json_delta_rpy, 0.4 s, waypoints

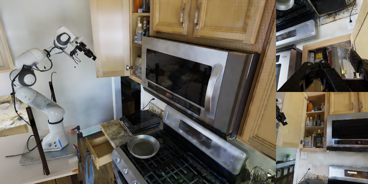R 380 171 722, 68 -16 -71, 25 97 2, 44. Camera 237 -1375 1078, 30 86 -41, 94 -33 0

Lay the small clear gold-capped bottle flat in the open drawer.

{"arm": {"position": {"x": 112.5, "y": -126.2, "z": 38.2}, "rotation": {"roll": -5.1, "pitch": -17.2, "yaw": 21.2}}}
